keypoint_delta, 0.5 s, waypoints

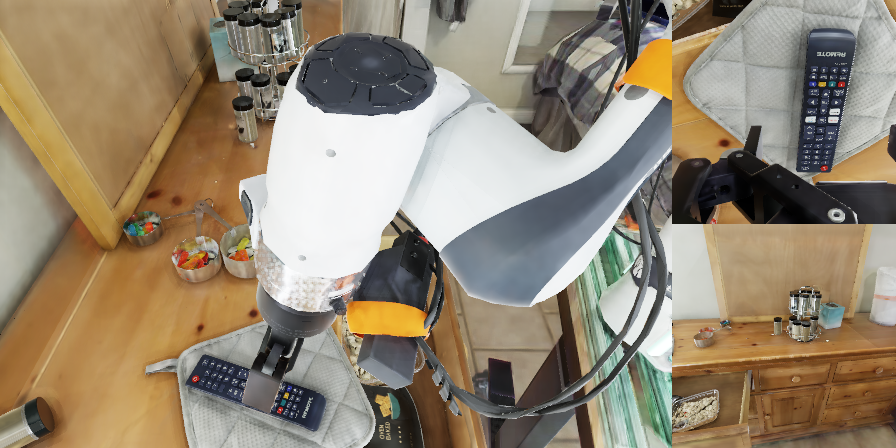R -61 429 243, -23 97 7, -29 0 -96, 88. Camera 536, 0 69 72, 100 0 0

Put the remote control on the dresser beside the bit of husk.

R470581497499499500493498502
